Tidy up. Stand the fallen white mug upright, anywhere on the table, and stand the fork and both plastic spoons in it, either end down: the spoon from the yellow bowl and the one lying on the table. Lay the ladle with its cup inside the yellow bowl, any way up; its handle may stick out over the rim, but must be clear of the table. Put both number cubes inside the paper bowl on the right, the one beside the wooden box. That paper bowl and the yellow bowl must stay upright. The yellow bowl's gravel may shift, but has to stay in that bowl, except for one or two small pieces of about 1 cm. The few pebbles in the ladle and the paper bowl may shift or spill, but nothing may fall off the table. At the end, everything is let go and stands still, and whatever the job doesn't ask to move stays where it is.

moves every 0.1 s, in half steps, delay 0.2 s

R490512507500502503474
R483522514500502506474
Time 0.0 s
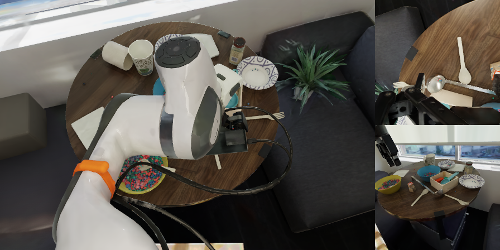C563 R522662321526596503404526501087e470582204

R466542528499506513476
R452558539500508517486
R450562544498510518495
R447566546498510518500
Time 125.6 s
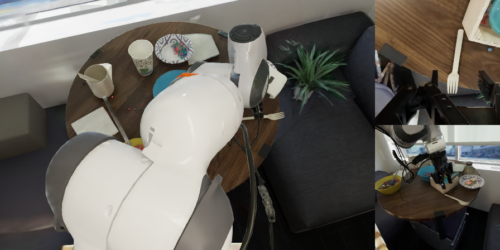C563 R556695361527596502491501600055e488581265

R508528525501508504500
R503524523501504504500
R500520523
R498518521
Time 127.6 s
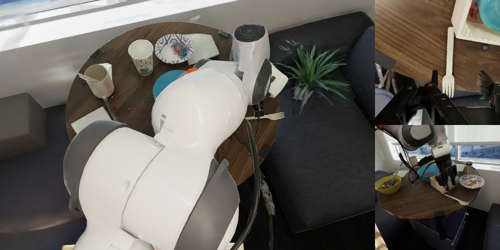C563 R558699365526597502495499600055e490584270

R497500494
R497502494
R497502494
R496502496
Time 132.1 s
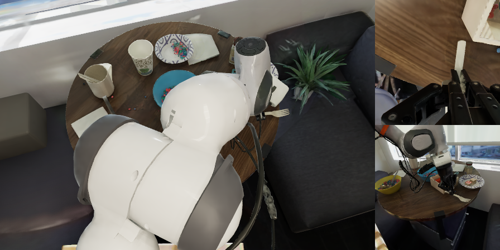C563 R561705363527596503495499600009e492585272

R487478479496494504491
R489482480497494506491
R487482482499494504491
R489480483499496504491
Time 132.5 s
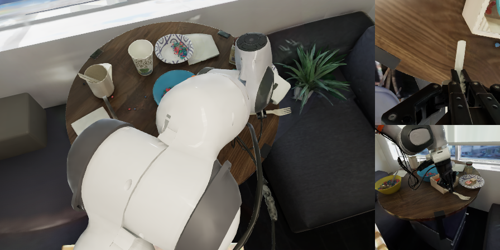C563 R561703362527596502495499600009e491584270

R487482484
R490484487
R493490493
R497498497
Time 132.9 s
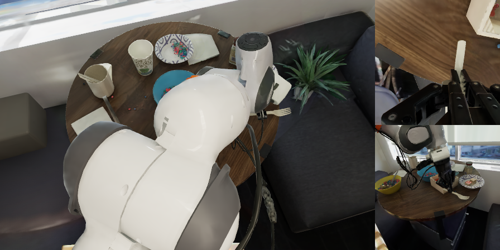C563 R560701360526597502493500600009e490583269

hold
R501506501
R503504503
R503502506
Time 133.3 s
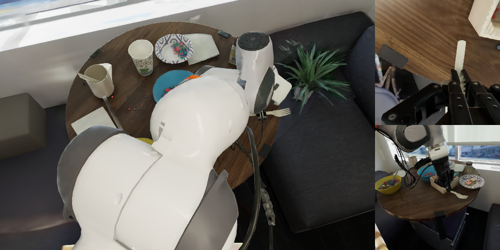C563 R559700359525597502493500600009e490582267

R503502506
R503502506
R503502506
R503502506
R503502506
R503488506499498504491
R503474506496498507491
R486450508493494516491
R472428511489492523491
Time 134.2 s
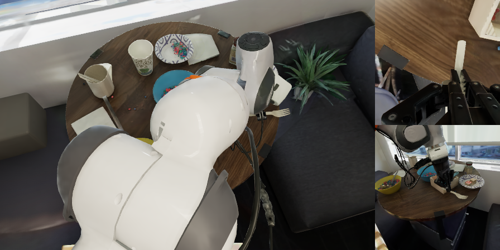C563 R559699359524597502492500600009e490582267

R445430515489490525491
R424436519489490525491
R411450521489490523491
R407462519489490523491
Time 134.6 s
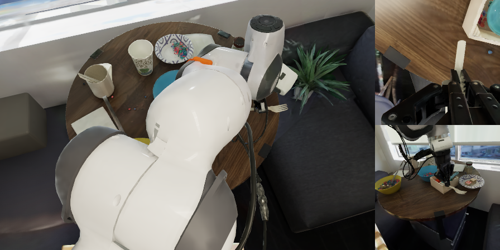C563 R553691361512599498489504599009e489582267

R405466518489492523491
R408468518489492523491
R433474512491494517491
R435476514490494516491
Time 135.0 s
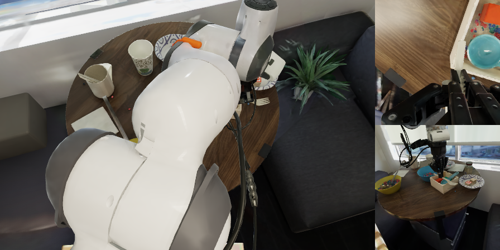C563 R538687364501600493484507598009e487582267

R431478515491494517491
R421478519489494520491
R438482520490494516491
R438482522490494516491
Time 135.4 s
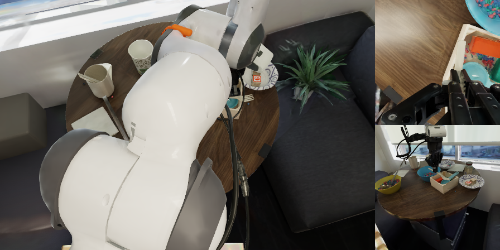C563 R526683366492599489480509598009e486582268

R433484524490494518491
R424482525489494520491
R440484522490496516491
R439484524490496516491
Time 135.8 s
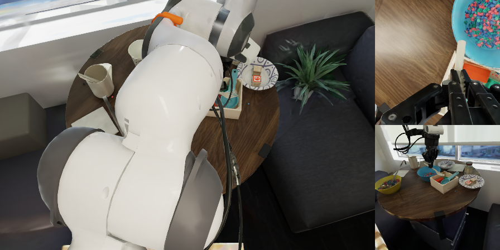C563 R514680368483597484476511596009e485583270

R435482525490496516491
R425480527489496520491
R442484524490496516491
R440484525490496516491
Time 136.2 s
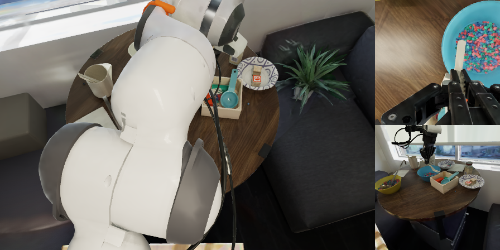C563 R503677371475595480472513595009e485584273

R435484525490496518491
R425480527489496520491
R442484524490498516491
R440484525490498518491
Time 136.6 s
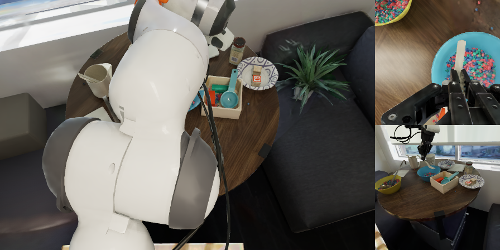C563 R491675373467591476468513594009e484586277

R435484525489498523491
R425480529489498525491
R443486525490498521491
R440486528490498521491
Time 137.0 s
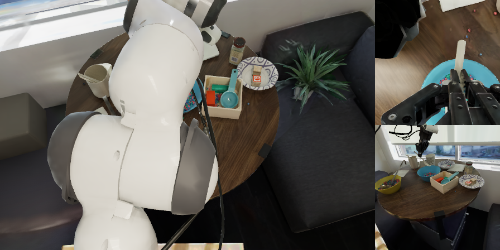C563 R479672375457586471463512592009e484589281

R435484528490498524491
R425480529490496527491
R443484525490498521491
R442484527490498521491
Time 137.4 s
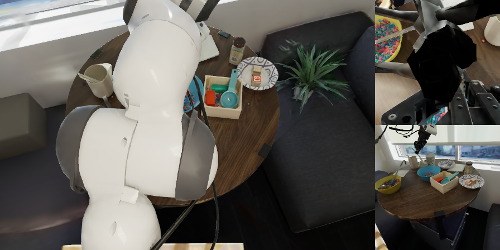C563 R467669378447578468459510591009e485592285

R436484527489498523491
R425480529487498527491
R442486527489498520491
R440486528489498520491
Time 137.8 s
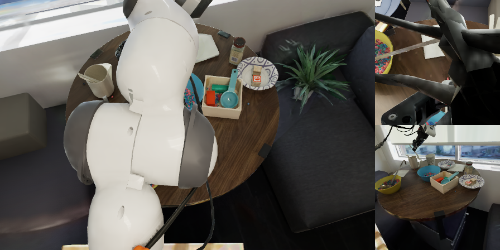C563 R456666380438569464455506589009e485596290

R436484529487498521491
R423480531486498525491
R442484527486500520491
R440486528487500518491
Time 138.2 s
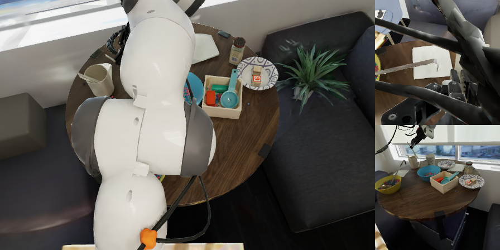C563 R444663383430559460451502587009e485601295

R436484529486500520491
R432482531486500520491
R429482531487500515491
R428484532489500511491
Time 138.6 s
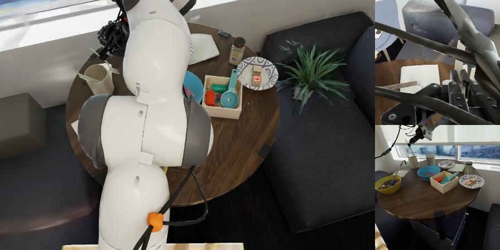C563 R433660385424549456449499586009e484606300

R436490529490502504491
R446498528490502499491
R469522525493504496491
R487544527493506496491e506538523
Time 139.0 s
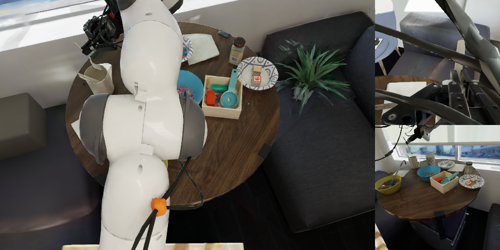C563 R422658388422543454448497585009e482611304

R504568527493506496491e513540524
R517584528494508494491
R524594527496506493491
R525592526497506494491
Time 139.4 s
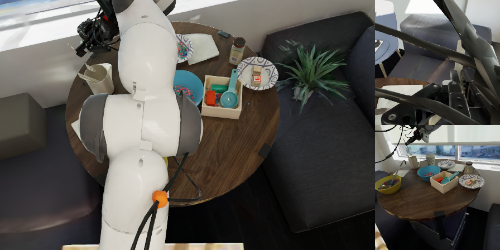C563 R419664389422541453448499585009e481614306

R523570523500504494491
R521562521500504494491
R520554520501504493491
R520550520501504493491
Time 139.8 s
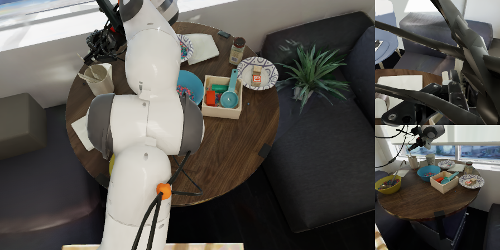C563 R420675390422540452448500585009e482619308

R520546520501504493491
R520540520501504493491
R520536520501504493491
R520534517501504493491
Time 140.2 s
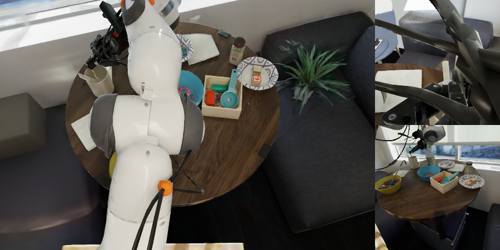C563 R421680390422540453448500586009e482621309

R520536517501504493491
R520536517501504493491
R520534517501504493491
R518528516501504493491
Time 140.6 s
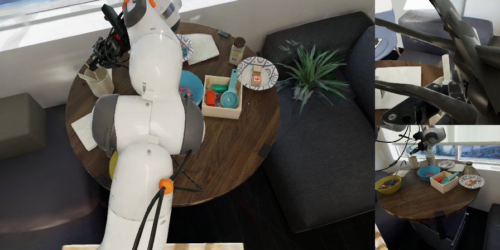C563 R421682391422540453448500586009e482622310

R518524516501504493491
R518520516501504493491
R517520514501502493491
R517518514501502493521
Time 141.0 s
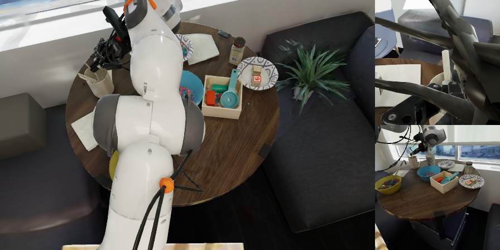C563 R421683391421540453449500586009e483623310

R517518514501502493521
R514514514501504493521
R507508510499504496512
R503502506
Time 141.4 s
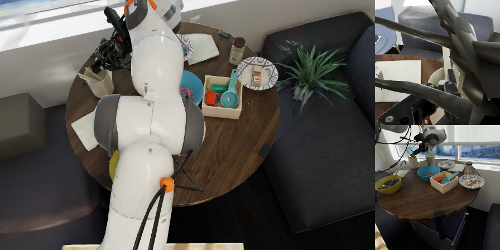C563 R423685392422542454449500586025e483624311

R499500501
hold
hold
hold
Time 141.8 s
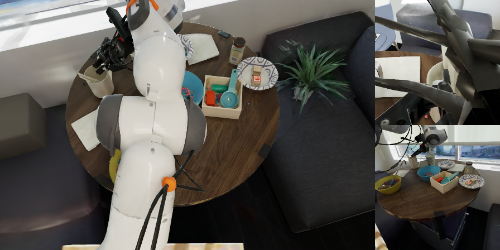C563 R424686393422543454450501586029e483624311

hold
hold
hold
hold
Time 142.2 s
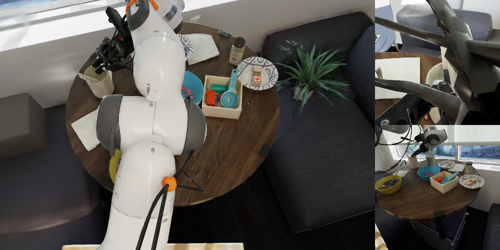C563 R423686393422543454450501587029e483624311

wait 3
R506490503500500500540
R511480506500500500540
R524452513500500500540
R535428516500498500540
R540394509499496501539
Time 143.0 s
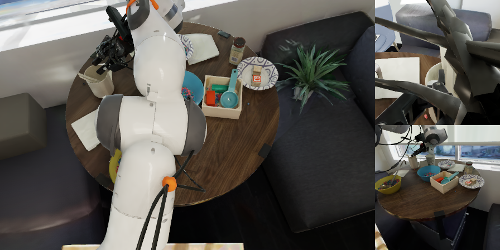C563 R424684394422544455451501587048e484624311

R537372503499496501530
R530362496499496501522
R520356489497496503513
R511378486497496503505
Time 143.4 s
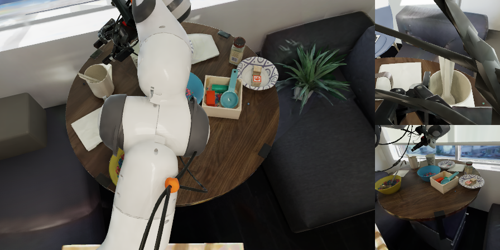C563 R430668396422545456451501587082e485624311

R504398484
R500436486499496504500
R497462486497496506500
R497478486497496506500
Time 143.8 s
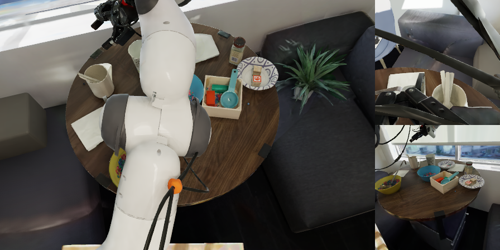C563 R432654396423546456451501587087e486624310

R494484486496496507500
R494484486496496507500
R494484486496496507500
R497488489496498504500
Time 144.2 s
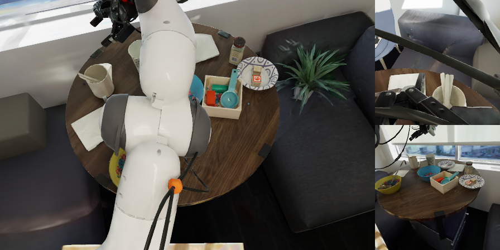C563 R432652396423545456451500587087e486624310

R499494493
R500498497
hold
hold
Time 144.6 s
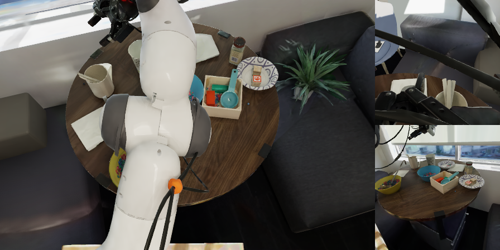C563 R432651395422543454450501586087e486624310

hold
hold
hold
hold
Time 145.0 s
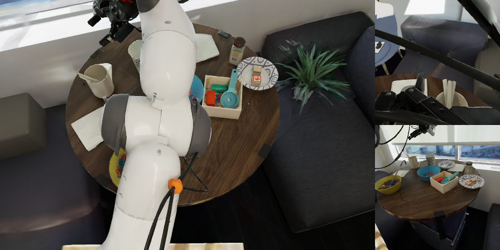C563 R432651394422543454450501587087e486624310

hold
hold
hold
hold
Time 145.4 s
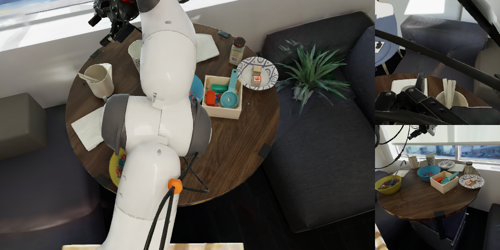C563 R432651395422543454450501587087e486624310

hold
hold
hold
hold
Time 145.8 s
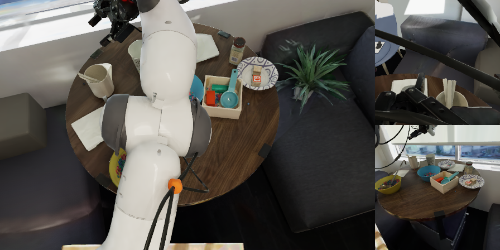C563 R432651395422543454450501587087e486624310

done
